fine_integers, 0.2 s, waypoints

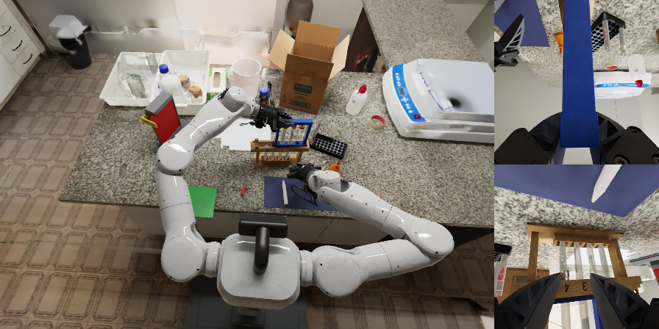R 457 -139 129, 70 36 -61, -39 91 9, 34. L 559 -105 286, 9 -90 -42, 99 10 0, 20. Camera -166 30 1079, 54 3 -84, 8 -100 1
45725,-13891,12930,-4033,22123,3226,3387,55871,-10502,28645,14305,15778,-9115,2008

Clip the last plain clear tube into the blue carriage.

44078,-13238,12088,-3952,23713,2804,3398,55871,-10502,28645,14301,15849,-9073,0
